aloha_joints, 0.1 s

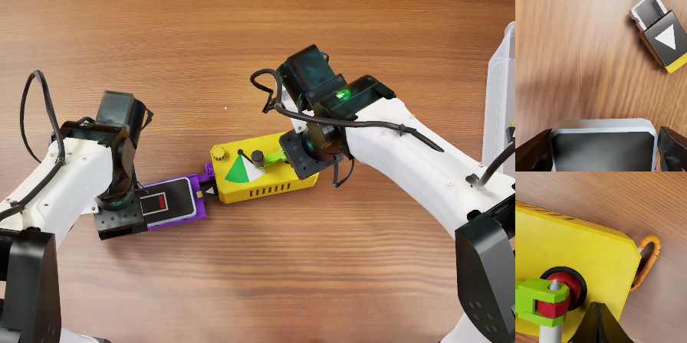R joints 31 104 73 -48 0 3, 317 -59 80, 16 10 -98, 46 -89 -2, 0. L joints -9 94 50 -49 -7 -112, 244 231 33, -4 12 -99, 97 23 -1, 63. Camera 19 35 906, 31 -2 -95, -1 -100 1
[-0.166, 1.640, 0.876, -0.857, -0.125, -1.955, 0.67, 0.539, 1.823, 1.277, -0.835, -0.002, 0.044, 0.00]

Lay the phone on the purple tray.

[-0.165, 1.654, 0.875, -0.835, -0.121, -1.954, 0.24, 0.541, 1.872, 1.250, -0.851, 0.018, 0.051, 0.00]
